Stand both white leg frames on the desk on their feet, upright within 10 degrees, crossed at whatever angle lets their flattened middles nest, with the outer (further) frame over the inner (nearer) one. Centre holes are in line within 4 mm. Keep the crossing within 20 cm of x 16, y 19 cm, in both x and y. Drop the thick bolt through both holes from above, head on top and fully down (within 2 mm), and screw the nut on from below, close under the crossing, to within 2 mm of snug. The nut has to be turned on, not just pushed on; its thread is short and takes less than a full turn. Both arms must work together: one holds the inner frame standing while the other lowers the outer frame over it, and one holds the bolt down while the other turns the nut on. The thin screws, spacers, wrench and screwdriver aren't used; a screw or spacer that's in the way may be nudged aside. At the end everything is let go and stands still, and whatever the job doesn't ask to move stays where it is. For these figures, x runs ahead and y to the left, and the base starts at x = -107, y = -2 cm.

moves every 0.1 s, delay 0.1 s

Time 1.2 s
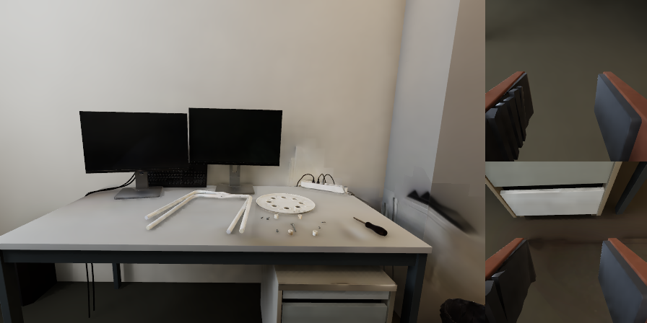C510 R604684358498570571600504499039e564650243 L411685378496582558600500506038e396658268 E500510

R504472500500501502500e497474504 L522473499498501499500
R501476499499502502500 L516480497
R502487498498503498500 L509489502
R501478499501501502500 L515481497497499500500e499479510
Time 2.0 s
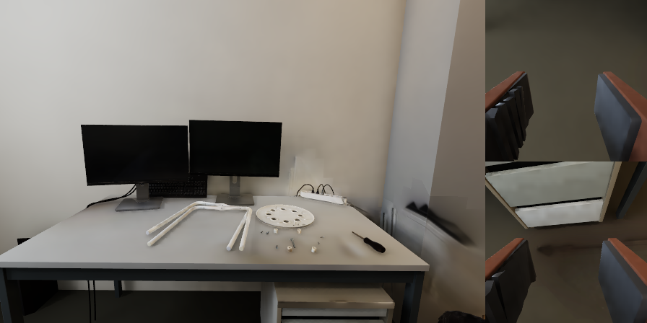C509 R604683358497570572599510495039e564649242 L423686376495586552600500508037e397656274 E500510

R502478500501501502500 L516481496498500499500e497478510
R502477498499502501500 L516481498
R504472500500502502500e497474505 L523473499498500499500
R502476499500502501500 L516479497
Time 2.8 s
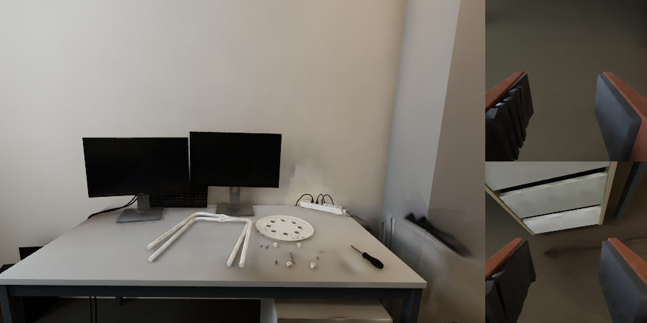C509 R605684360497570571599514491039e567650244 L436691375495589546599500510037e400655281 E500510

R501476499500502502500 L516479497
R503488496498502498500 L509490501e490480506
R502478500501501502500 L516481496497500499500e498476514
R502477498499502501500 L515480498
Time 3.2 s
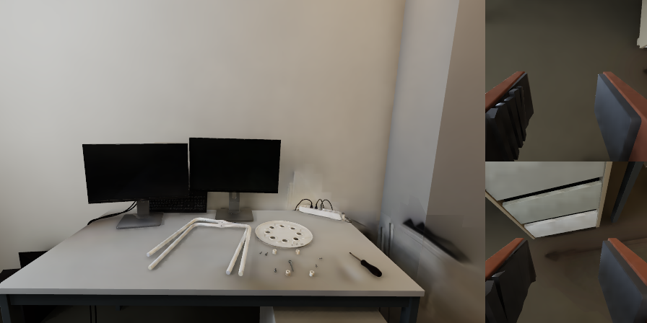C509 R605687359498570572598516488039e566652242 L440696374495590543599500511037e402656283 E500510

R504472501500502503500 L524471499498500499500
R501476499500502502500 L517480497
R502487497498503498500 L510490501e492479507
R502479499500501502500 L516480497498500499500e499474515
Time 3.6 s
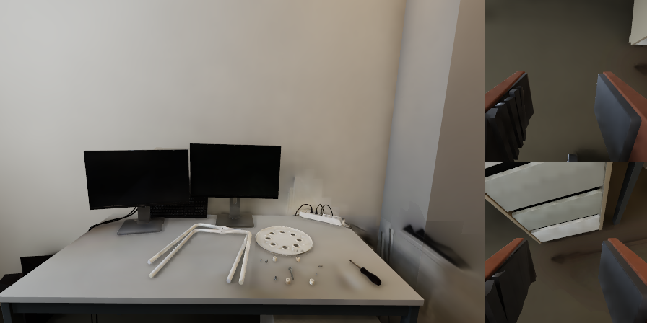C509 R606685358498570572597518485039e567650242 L448695373496591540599500512037e407652286 E500510

R502477499500502501500 L515479499
R504471501501502502500 L524472499498500499500
R501476498499501502500 L517480496
R502487497498503498500 L509490500e494478508
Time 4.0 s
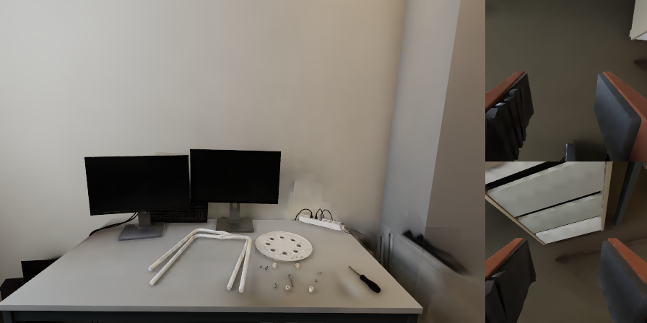C509 R605686360497569572596522484039e567651243 L454698373495593537599500513037e407652291 E500510

R502478501501501502500 L516480497497500500500e502473516
R501478498499502501500 L516481498
R504472500501502502500 L524472499498500499500
R501476498500501502500 L516480496
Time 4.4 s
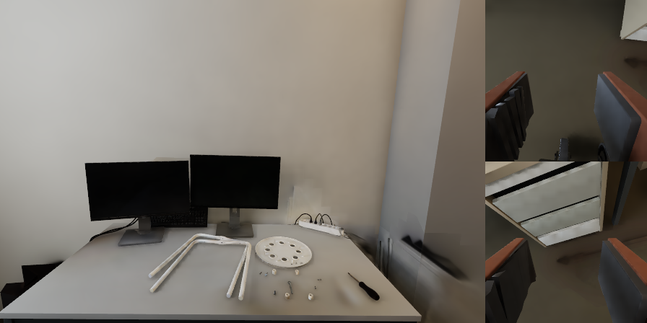C509 R606681357498569572595524480039e567647241 L460695371495594533599501512037e409644294 E500510

R502488496497503498500 L510489500e494477509
R502478501500501502500 L517480497497499499500e502471516
R502477500499502501500 L515480499
R504472503501502502500 L523472498498500499500
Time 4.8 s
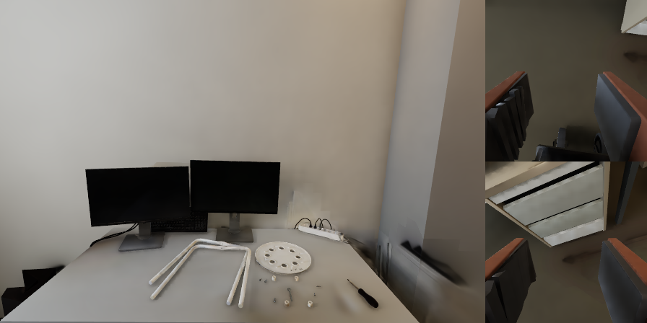C510 R606684359497570571594526479039e570649243 L466699370495595530599500515037e413644298 E500510

R500475500500502501500 L517480496
R503474514498503499500e502477515 L525472498497500498500e511462515
R501467531499503502500 L531462494495499499500e518463523
R502461540501503502500 L537453498496500499500
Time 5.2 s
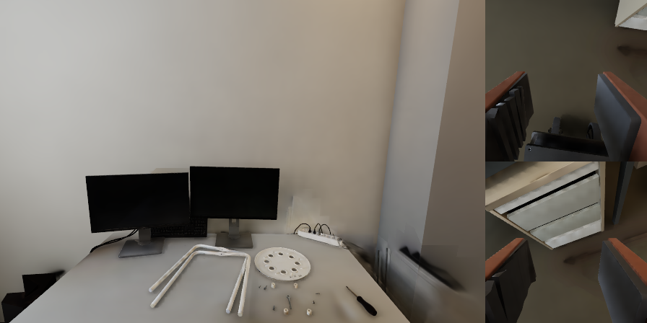C510 R604686357498571570593528475039e568653241 L473702363495597524599501516037e417643297 E500510

R503463540500504502500e519507546 L539456496495500499500
R502463540501503503500e528507544 L539456496495500498500
R504463539501502501500 L539457495495500498500e525463523
R503478523 L524474498e512475518
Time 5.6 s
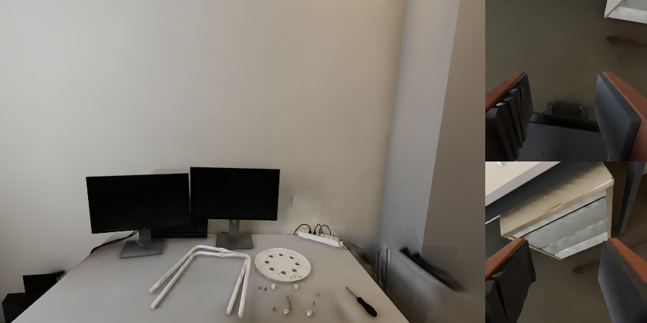C509 R604670380499571570590531470039e572653266 L487684368496599516599501517037e428631311 E500510

R503491508e509501506 L507490503
R503500500e510504497 L502499500
R503500500 L503499500
R503500500 L503499500
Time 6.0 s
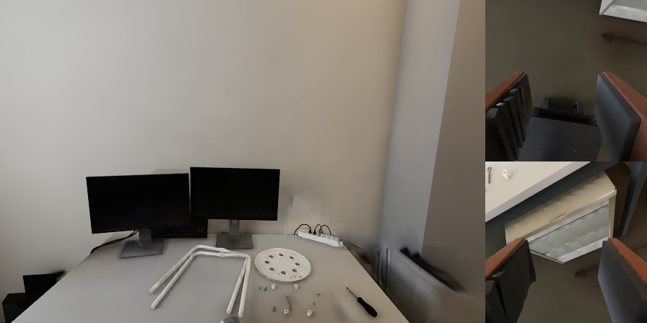C509 R604666384499571571590532470039e574653272 L491679368497599515599501517037e431625316 E500510

R503500499 L502499499
hold
hold
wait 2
E500661
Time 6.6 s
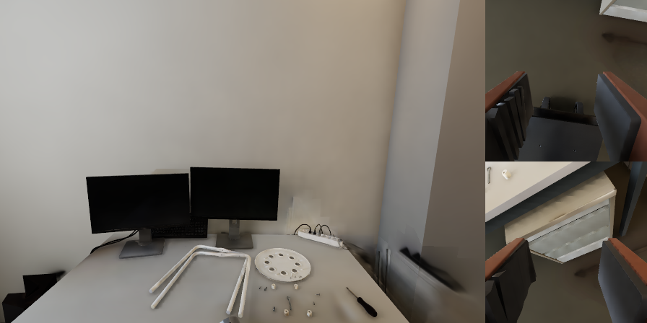C509 R604666384499571571590531470039e574653272 L491679368497599515599501517037e431625315 E500514

E500661
E500617
E500547
E500509
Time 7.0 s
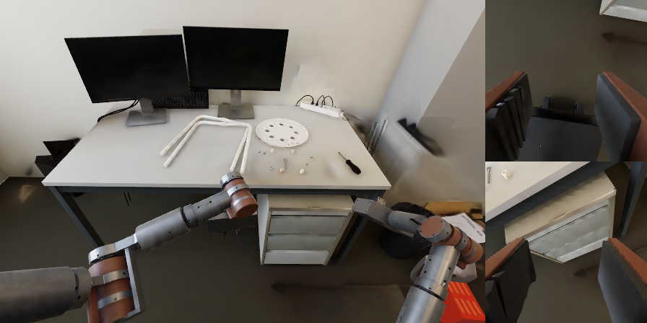C541 R607663375500571571590531469039e576649263 L495675360497599515599501516037e434621308 E500540

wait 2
B505502498
B509503497
B514505496
B517506496
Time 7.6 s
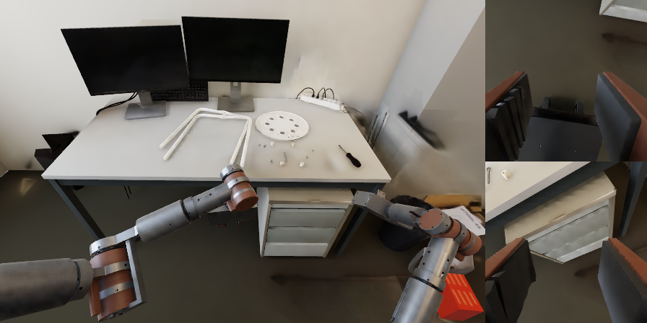C543 R606660371501571571589531467039e573647260 L493673358497599515599501514037e431619308 E500542

B518507495
B518507495
B518508495
B518508495
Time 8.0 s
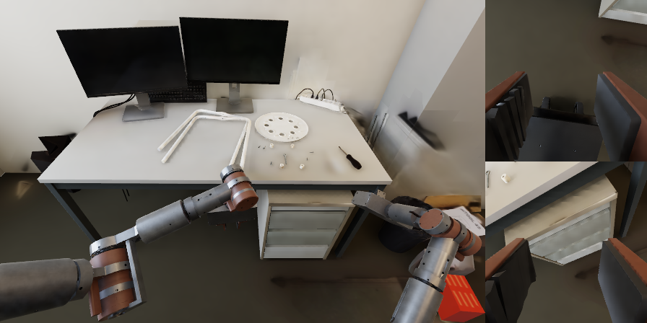C541 R605658377500571571590531469039e574644265 L492670362497599515599501516037e431616310 E500542

B519508495
B519507495
B519507495
B519507495
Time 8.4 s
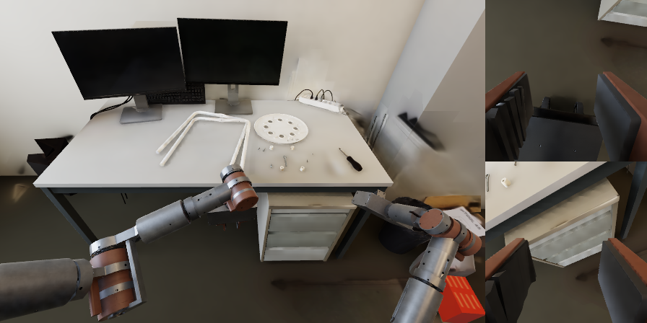C541 R602660373500571571589531468039e570646262 L489672359497599515599501515037e428618308 E500542

B518507495
B518507495
B518507495
B518508495
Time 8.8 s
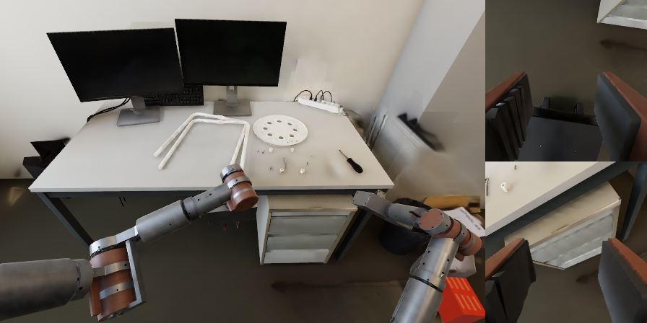C541 R610655378500571571590531469038e579641267 L497667363497599515599501516037e436614312 E500542

B519508495
B519508495
B519507495
B519507495
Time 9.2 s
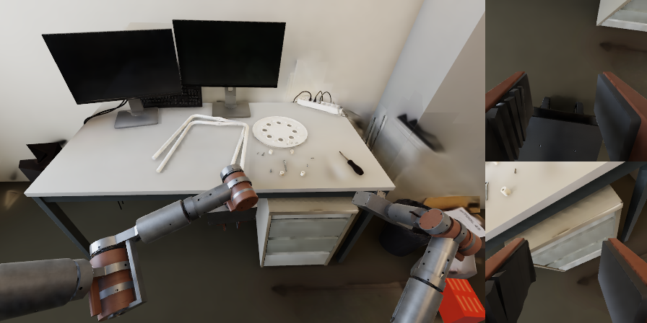C542 R605659374500571571590531469038e573645262 L492671359497599515599501515037e431617307 E500542

B518507495
B518507495
B518508495
B518508495
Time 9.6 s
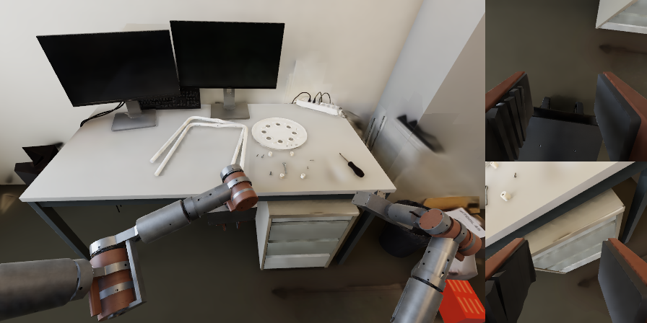C542 R604659376500571571590531469038e574646264 L492672361497599515599501516037e431618308 E500542

B519508495
B519507495
B519507495
B518507495
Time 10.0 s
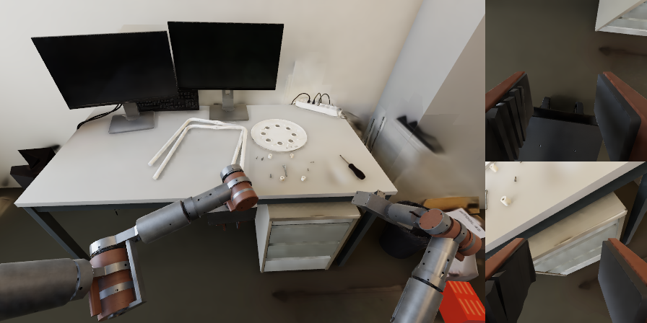C543 R605664373500571571590531469038e575651261 L493677358497599515599501516037e432623305 E500542

B518507495
B518507495
B518507495
B519508495
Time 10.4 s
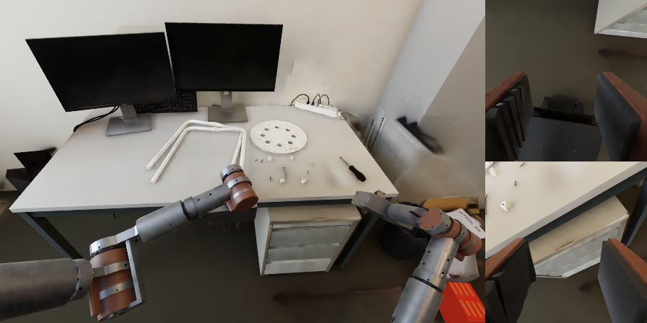C542 R606662372500571571590531469038e574648261 L493674358497599515599501515037e432620306 E500542

B519508495
B519508495
B519508495
B518507495
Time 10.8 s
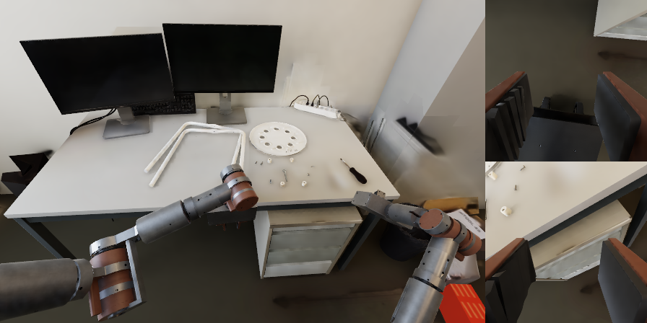C541 R606657372500571571590531468038e574643261 L493669358497599515599501515037e432615306 E500542

B518507495
B518507495
B518507495
B518508495
